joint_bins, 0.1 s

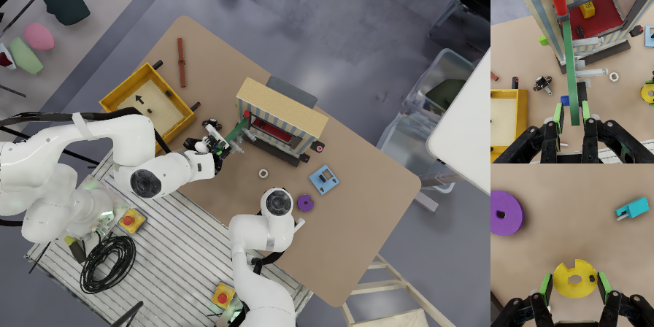R joints 25 -2 4 -139 0 137 130, 421 -174 48, 0 0 -100, -99 15 0, 63. L joints -68 -21 23 -131 38 131 -57, 444 77 266, 51 -6 -86, -13 -99 0, 26. Camera 361 -111 1267, 11 8 -99, 59 -81 0

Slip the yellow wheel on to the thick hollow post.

128 128 128 128 128 128 128 74 128 129 128 128 128 130 128 81
